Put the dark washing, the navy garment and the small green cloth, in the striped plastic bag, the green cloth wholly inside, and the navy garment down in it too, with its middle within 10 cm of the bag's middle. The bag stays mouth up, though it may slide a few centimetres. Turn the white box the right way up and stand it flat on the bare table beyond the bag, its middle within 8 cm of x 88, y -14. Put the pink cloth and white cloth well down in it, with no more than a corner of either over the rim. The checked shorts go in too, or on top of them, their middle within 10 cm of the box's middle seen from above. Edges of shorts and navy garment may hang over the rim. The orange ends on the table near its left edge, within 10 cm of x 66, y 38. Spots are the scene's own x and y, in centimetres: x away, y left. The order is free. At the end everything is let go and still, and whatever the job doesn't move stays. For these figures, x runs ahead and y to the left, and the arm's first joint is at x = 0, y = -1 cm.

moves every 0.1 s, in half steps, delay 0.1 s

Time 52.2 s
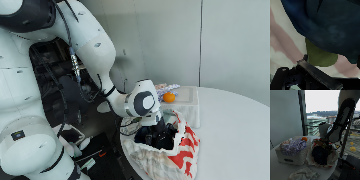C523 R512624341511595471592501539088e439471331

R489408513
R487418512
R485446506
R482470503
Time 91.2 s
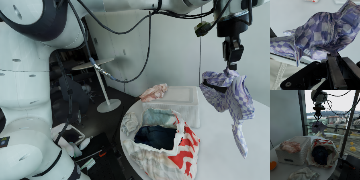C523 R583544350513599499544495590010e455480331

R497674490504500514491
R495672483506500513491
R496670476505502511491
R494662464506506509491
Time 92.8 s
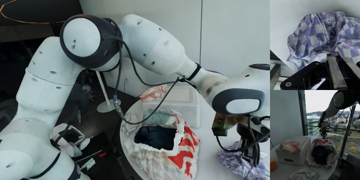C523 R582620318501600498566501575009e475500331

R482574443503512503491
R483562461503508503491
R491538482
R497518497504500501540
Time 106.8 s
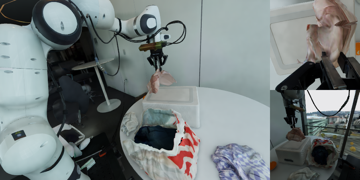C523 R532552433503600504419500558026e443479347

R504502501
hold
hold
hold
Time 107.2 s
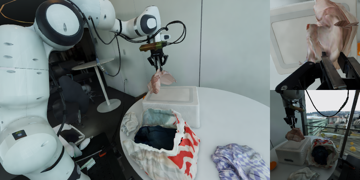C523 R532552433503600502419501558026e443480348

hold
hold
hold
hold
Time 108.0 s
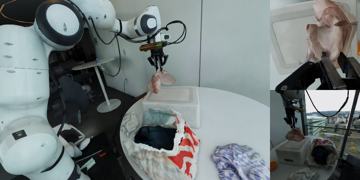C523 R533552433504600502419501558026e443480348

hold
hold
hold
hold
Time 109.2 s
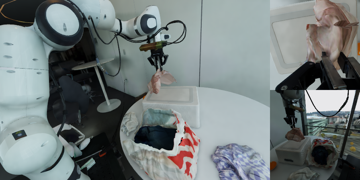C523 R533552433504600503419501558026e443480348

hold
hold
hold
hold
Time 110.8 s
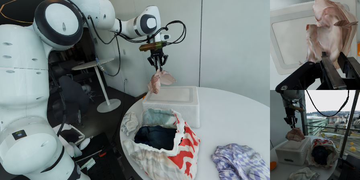C523 R532552433503600502419501558026e443480348

hold
hold
hold
hold
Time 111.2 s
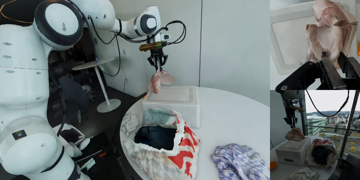C523 R532552433503600502419501558026e443480348

hold
hold
hold
hold
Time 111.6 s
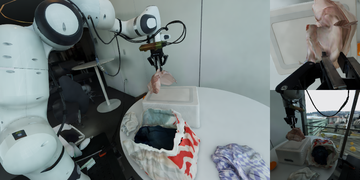C523 R532552433503600502419501558026e443480348

hold
hold
hold
hold
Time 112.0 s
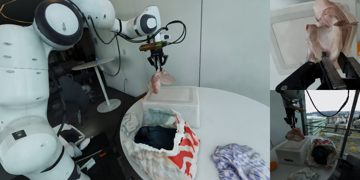C523 R532552433503600502419501558026e443480348

hold
hold
hold
R514500482502508499490
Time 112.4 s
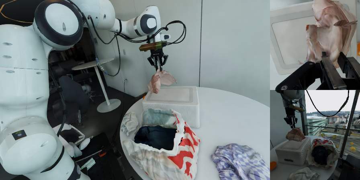C523 R532552433503600502419501558026e443480348

R524498460502516499490
R547498421504530499490
R563496388503542497490
R575496362505550497490
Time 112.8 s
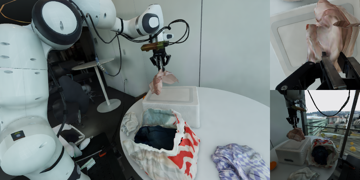C523 R537552427504600503425501566026e444479346

R577494349505554497490
R574494345508558498490
R573496348508558498490
R572496352510560497490
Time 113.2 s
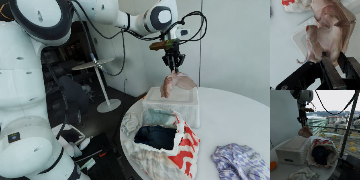C523 R551551403508600502446502584026e444476339

R573498356510560497490
R574498360510560497490
R576498359512558497490
R578498361512558497490
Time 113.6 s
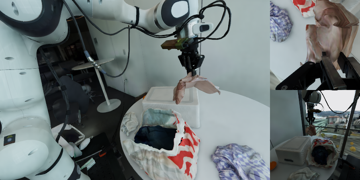C523 R563551379511599502474501596026e445474333

R582496360510558497490
R587498361510560497490
R594500365509560495490
R599520370507558496490
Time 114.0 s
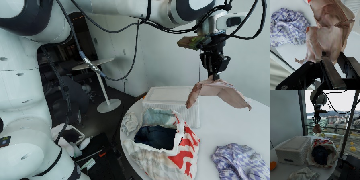C523 R574550355513599503504497600026e448475328

R600538373506556498490
R591580393503548503490
R581614410502540506490
R562648444500526508490
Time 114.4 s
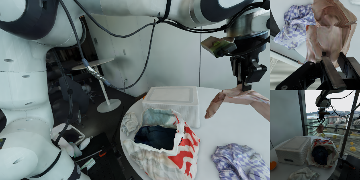C523 R584556334514599502532494595026e455479327

R546668471498516509490
R532676489499508511490
R522676498499504511490
R512662492501500510490
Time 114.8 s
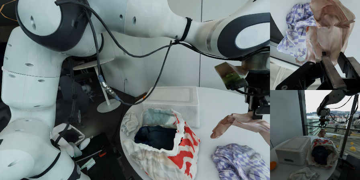C523 R588580327508600500541497591026e465488328

R508646485500500508490
R502620477502498506490
R498600471502496506490
R494588471503496505490
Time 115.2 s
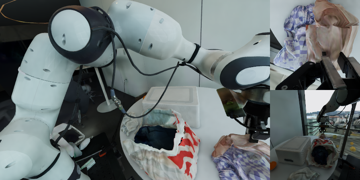C523 R588603324502600498543501590026e473496330

R494584469503494505490
R491582467503494503490
R491580465502494501490
R492568471
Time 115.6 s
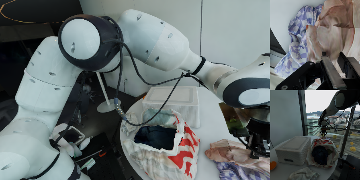C523 R586615318499600498543502590026e476500328

R493558475
R497536488
R501522498
R503512503504496499540
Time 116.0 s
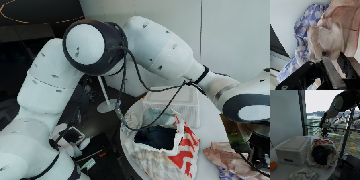C523 R584622313499600498542502591026e478503327

R503508505504496499540
R503508505504496499540
R503508505504496499540
R505508503502496499540
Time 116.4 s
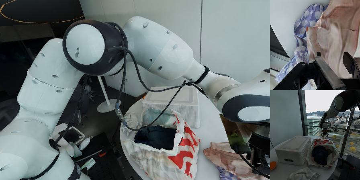C523 R584622313499600499542501591050e478503327

R504508501502498499533
R504506499500498500524
R504504499500500500513
hold
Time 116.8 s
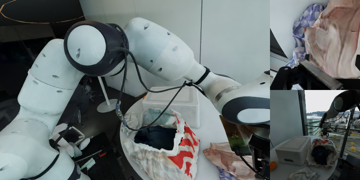C523 R584623314499600500541500591086e478503327

R504498501
R504496501
R504498501
hold
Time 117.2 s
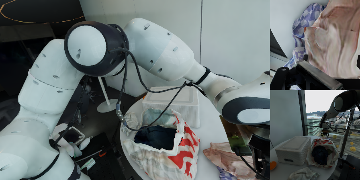C523 R584623314500600500541500591088e478503327

hold
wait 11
R498476501499500498500
R498452501
R498404499500496494500
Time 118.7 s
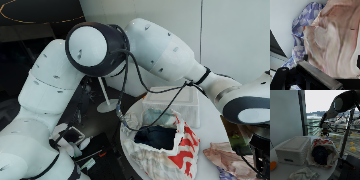C523 R585623314500600500541500591088e478503327

R494362500500494492500
R488326501499490490500
R478308502497488490500
R464308512495480491500
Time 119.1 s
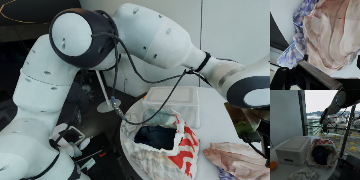C523 R589605314505600501540497591088e473496326

R451316519495474491500
R431336545494456493500
R414354567493440496500
R393392595491422498460
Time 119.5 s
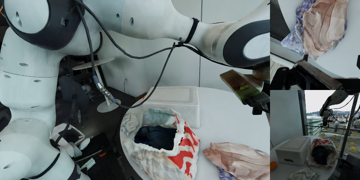C523 R586577318511599502528496596088e462484325

R380420615492410500460
R369458629492402502461
R364480634491396505472
R364496634489394505482
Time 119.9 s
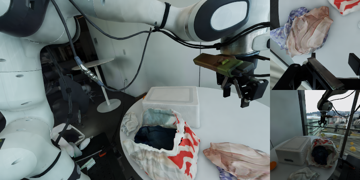C523 R573564336509599504487498599058e450475325

R366500632486394504492
R368502631482394503500
R371502628479394499500
R373504628477396498500
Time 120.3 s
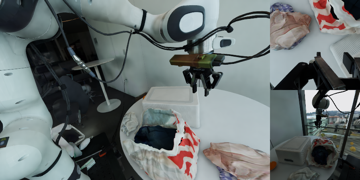C523 R557564359504600502440501580045e441471326

R374504625474396497500
R376506623470398496500
R380508622467398492500
R384510622464400489500
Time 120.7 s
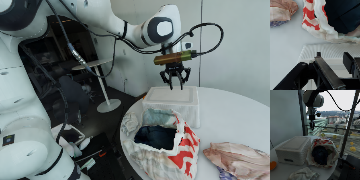C523 R540565381505600493409508541045e435469328

R388512621461400488500
R392514620458400484500
R396514621456402483500
R401518624455404479500
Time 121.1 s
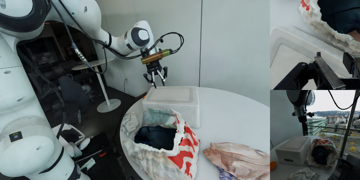C523 R522567402517596480402516492045e431469333

R404522627453404478500
R407526633450404474500
R410526636449406472500
R416532643448410468500
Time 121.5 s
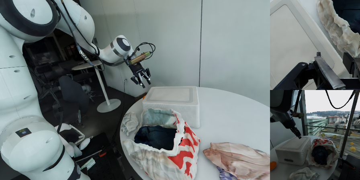C523 R506570421539587471418518445045e427471341

R421536646447412467500
R433562642447424465500
R442586640446434463500
R466620621452456461500
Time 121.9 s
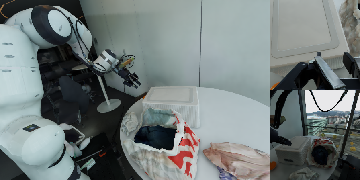C523 R493577440564571471450511414045e426478355

R484646608458472460500
R506664585468492459500
R523672570476504457500
R534662555482506457500
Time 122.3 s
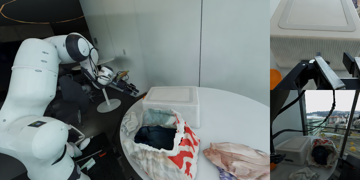C523 R489597451579552466461499408045e425495375

R535650546487504460500
R529612538491500467500
R520576534495496474500
R511534534497494482500
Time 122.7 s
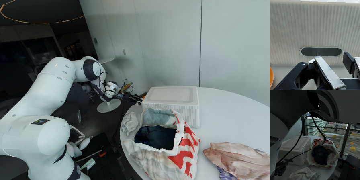C523 R493620453584535458456498410045e424520389

R505506534501494487500
R500490531502494491500
R497486528500492494500
R496490522501492496500
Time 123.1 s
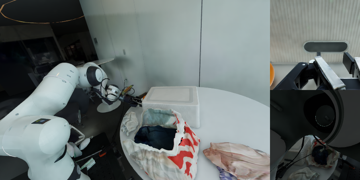C523 R495624454585531457455500411045e423528391

R495494520499492496500
R496496516499492496500
R499500511499494498500
R502502506
